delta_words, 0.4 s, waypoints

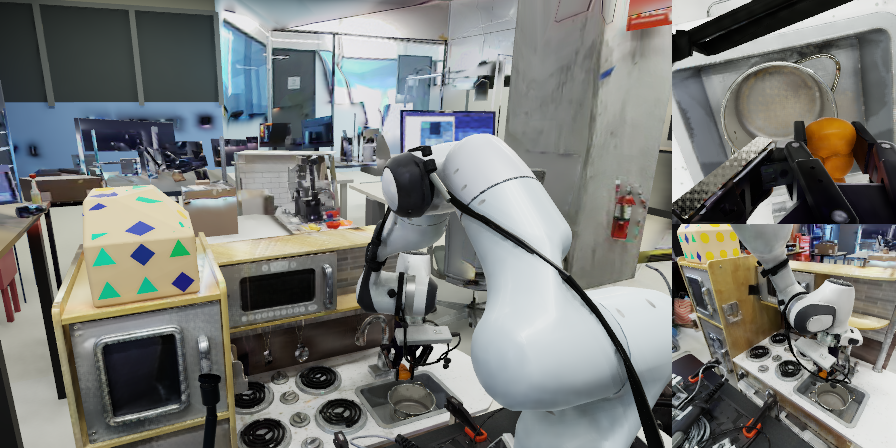R 179 701 1048, -4 100 -1, -98 -4 -18, 38. Camera 787, 0 26 96, 100 0 0

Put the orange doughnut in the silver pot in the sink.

R right 34 down 73 away 9 ccw 11 tipright 2 close 38
